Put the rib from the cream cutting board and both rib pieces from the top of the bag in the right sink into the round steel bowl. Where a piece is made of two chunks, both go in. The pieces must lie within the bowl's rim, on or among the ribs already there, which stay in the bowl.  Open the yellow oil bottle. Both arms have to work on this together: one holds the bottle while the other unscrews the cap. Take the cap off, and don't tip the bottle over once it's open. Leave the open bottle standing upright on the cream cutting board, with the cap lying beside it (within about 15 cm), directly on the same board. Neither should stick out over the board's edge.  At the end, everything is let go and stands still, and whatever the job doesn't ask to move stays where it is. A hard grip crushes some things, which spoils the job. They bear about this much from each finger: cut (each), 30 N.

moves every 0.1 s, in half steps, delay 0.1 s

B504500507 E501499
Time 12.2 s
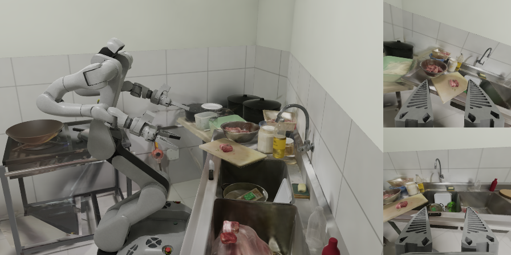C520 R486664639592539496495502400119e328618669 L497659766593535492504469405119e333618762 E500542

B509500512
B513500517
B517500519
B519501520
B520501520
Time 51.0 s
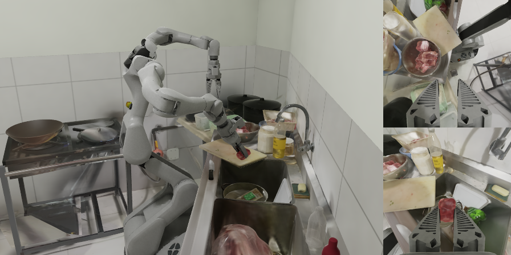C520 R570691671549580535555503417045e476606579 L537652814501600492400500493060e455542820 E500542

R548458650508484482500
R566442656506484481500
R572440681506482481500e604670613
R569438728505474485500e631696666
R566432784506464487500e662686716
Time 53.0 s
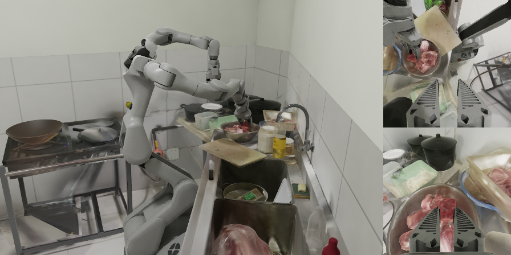C520 R593698793526581552589501454045e525617683 L537652814501600492400500493060e454542820 E500542

R507514517
R505504510501498498521
R502496507501498498521
R500494506501500498513
R501494504
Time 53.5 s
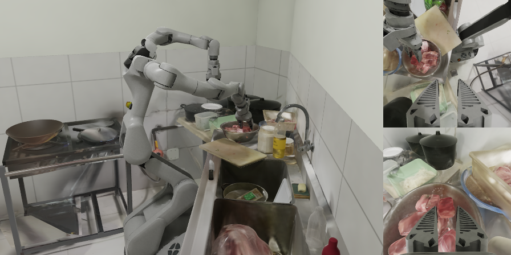C520 R594701795527581552589500454064e523617687 L537652814501600492400500493060e454542820 E500542

R499496504
R497498503
hold
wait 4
R499486497
R497474495
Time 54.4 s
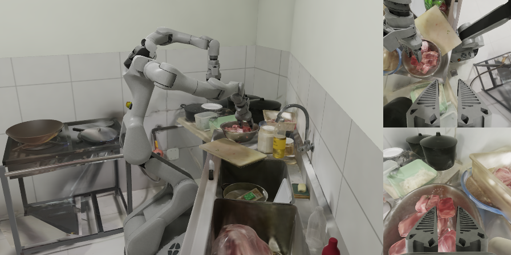C520 R593699795527581553589500454064e524617684 L537652814501600492400500493060e454542820 E500542

R495450484500500500508
R495430475501500498508
R491424449506504496518
R481426429508506494515
R467452395511508491521
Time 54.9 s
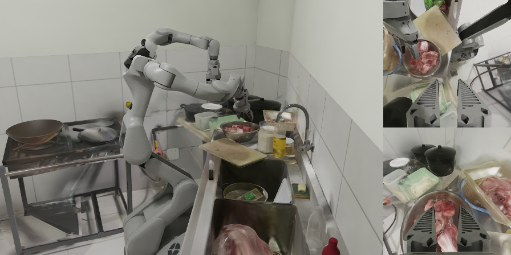C520 R590680789530577556588501453084e527621669 L537652814501600492400500493060e454542820 E500542

R457464379514510488515
R452484363516512488514
R453488361516514488508
R474496361517516487500
R491502365517516487500
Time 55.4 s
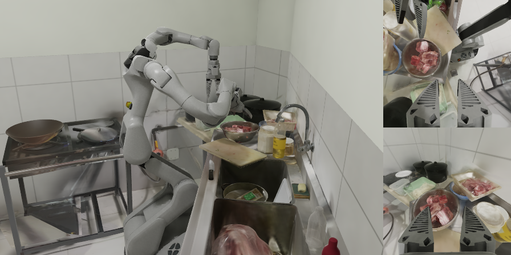C520 R581668759545561565582500443104e517635633 L537652814501600492400500493060e454542820 E500542

R520514361517520487500e396510347
R539524361516520484500e389494361
R541536362515520486500
R544536363515520486500
R552536372515520486500
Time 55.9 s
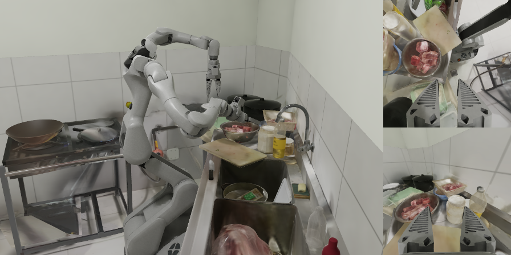C520 R592667726565541564571499429104e495635601 L537652814501600492400500493060e454542820 E500542

R557540382515520486500
R555536408513516487500e441516487
R551534428509512490500e454532506
R533532458506508496500
R524520476504506495500
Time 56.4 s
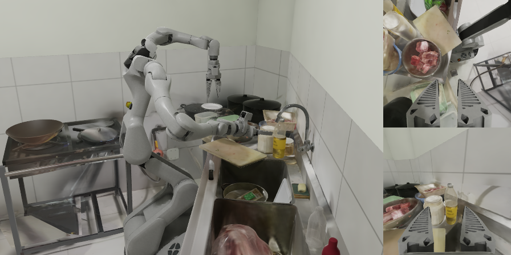C520 R606674705576527559561501421104e482634594 L537652814501600492400500493060e454542820 E500542

R513506492
R503504499
hold
hold
hold
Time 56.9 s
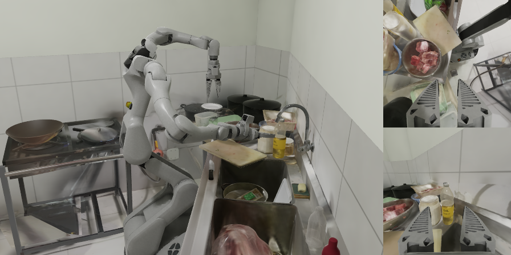C520 R607675704577526558560501420104e481636595 L537652814501600492400500493060e454542820 E500542

hold
hold
hold
R512500508501500496500
R522500516504500495500
R546496532509500492500
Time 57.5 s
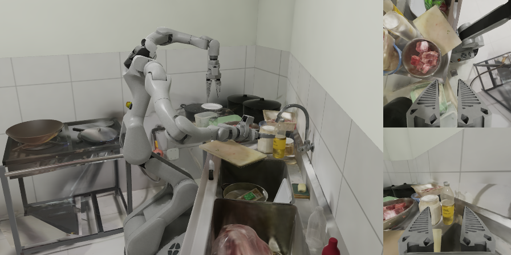C520 R609676706577524559560500420104e482639599 L537652814501600492400500493060e454542820 E500542

R564494544510500489500
R579492555510502489500
R586492559510502489500
R580492557506502494500
R572492551
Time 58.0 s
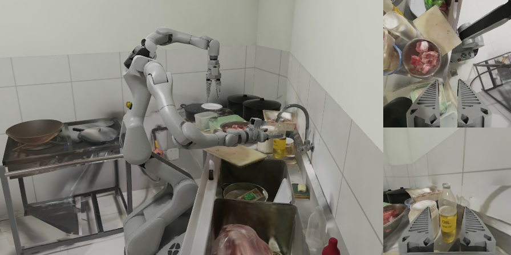C520 R626678718579514560560500420104e489649616 L537652814501600492400500493060e454542820 E500542

R555494539501500498492e532514565
R541498530501500498492e523510554
R526500517502502501490
R517498512502500501494
R508496507500500500484
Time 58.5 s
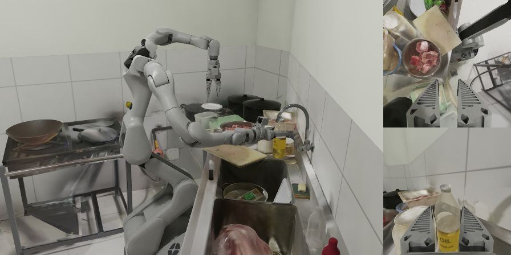C520 R634679725579514560560500420091e495652627 L537652814501600492400500493060e454542820 E500542

R504496501500500500484
R502498501500500500484
R502498501500500500484
R502498501500500500484
R502498501500500500484
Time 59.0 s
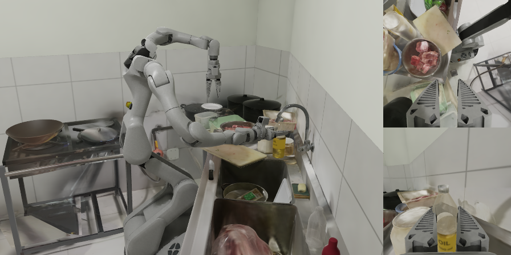C520 R635678725579514560560500420068e496652628 L537652814501600492400500493060e454542820 E500542

R502498501500500500492
R500498500500500500492
R500488500500500500492
R500478500
R503464497
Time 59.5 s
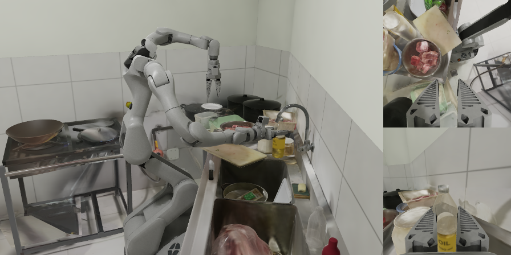C520 R634677726579514560561500421068e496651627 L537652814501600492400500493060e454542820 E500542

R506456494
R504460495
R504466495
R504478495
R504488495
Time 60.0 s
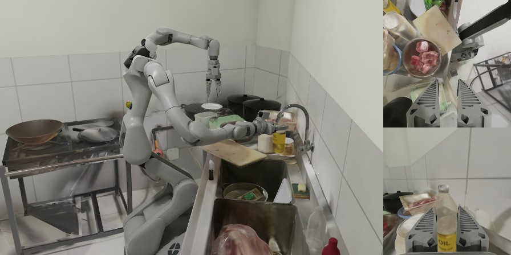C520 R634670726579514560561500421068e497650625 L537652814501600492400500493060e454542820 E500542

R504492495
R504492495
R504494495
R503496497
hold
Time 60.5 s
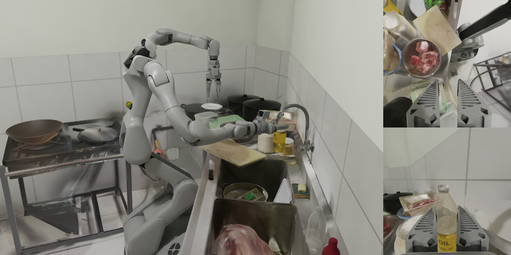C520 R635669725579514560560500420068e496649623 L537652814501600492400500493060e455542819 E500542

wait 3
R490498492 L503496490500504500500
R480498485 L509494480500510500500
R457502469 L515490459502520501500
R440502458 L518488443502526501500e532464466
R421504453 L522484427503534499500e539458458
R406508453499496502490 L534472421506538496500
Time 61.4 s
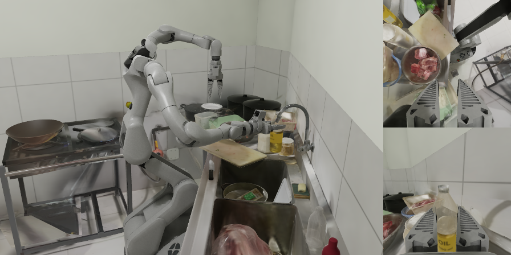C520 R625666717579513559560500420068e489648614 L541650804499600493401500511060e461538814 E500542

R400510478499488502490 L533472410505542497500
R399514501497484501490e445482450 L533478404503546499500
R397510534500478500490e455492471 L531482403502546501500e555474440
R391514557502474501490 L529482404504544501500e556472432
R393510570502472501490 L535476406507546498500
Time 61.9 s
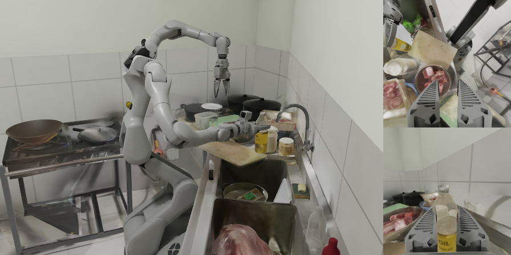C520 R600667720570512571571501430068e478644602 L549644780499600496412501548060e472532802 E500542

R394506573500472500490 L536476402504546499500
R396502574500472500490 L529486411504546501500
R396502574502470501490 L527492416504544499500e546494429
R405506566503472499490e483514513 L524500426504544499500e542496428
R417506561503476499490e484520518 L525498424503544499500
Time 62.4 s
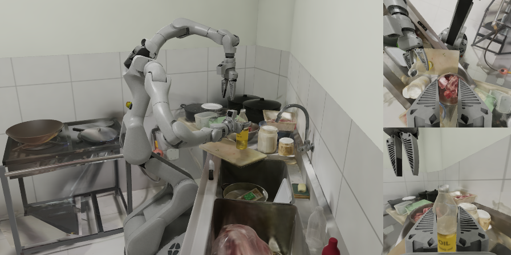C520 R575668738550511586586502450068e475644601 L558640758500600500437500578060e483530787 E500542

R439516545502484501490 L522504433500540500500
R452526533500488500490 L517514447502538501500
R478520516500494500490 L511518459502534501500e527510443
R491518510 L507518466502528501500e520506444
R496512505 L507504471500522500500
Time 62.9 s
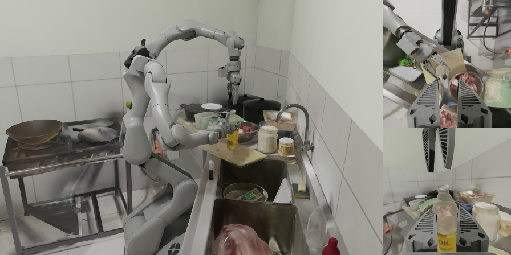C520 R566673744542512590590503457068e473647604 L562642745500600500465500594060e491533775 E500542

R496508505 L507504479500514500500
R497502503 L502504492500508500500e504500476
R494500504 Le500494481
R494500504 L501494496
R494500504 L501496496
